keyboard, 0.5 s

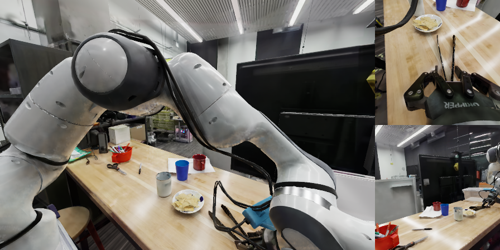R 182 458 358, -35 71 61, 88 3 48, 56. Camera 481, 0 22 98, 100 0 0

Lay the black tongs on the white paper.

-
